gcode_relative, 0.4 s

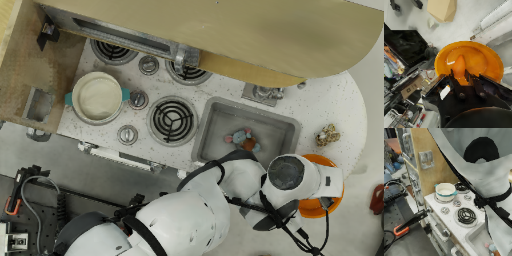R 531 -529 30, 0 -40 -92, 53 78 -34, 36. Camera 482 -217 1335, 7 2 -100, 31 -95 0

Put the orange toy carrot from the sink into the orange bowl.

G91 G1 X0.1 Y0.4 Z0.0 A0.0 B0.0 C0.0 S5.2
